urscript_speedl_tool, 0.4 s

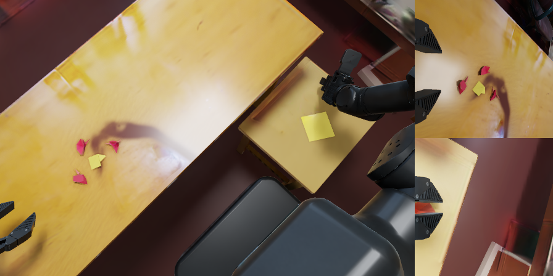R 460 1133 475, 20 87 46, 91 1 -41, 16. L -446 791 0, 32 71 63, 90 0 -44, 56. Camera 904, 0 97 23, 100 0 0

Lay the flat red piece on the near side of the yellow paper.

speedl(in_tool([0.002, 0.001, 0.000, 0.00, 0.00, 0.00]), a=5) # right
rq_move(239) # right
speedl(in_tool([0.000, 0.000, 0.000, 0.00, 0.00, 0.00]), a=5) # left
rq_move(119) # left
